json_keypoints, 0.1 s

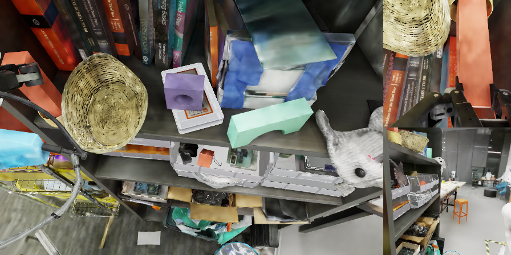R 469 278 530, 52 57 -64, -74 67 0, 31. Camera 437 -122 858, 36 29 -89, 64 -77 0
{"arm": {"points": [406.7, 208.9, 606.5, 487.7, 260.6, 530.2, 449.6, 294.8, 530.0]}}

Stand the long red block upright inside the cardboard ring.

{"arm": {"points": [405.3, 207.7, 597.4, 475.0, 269.6, 521.1, 460.0, 283.0, 520.9]}}
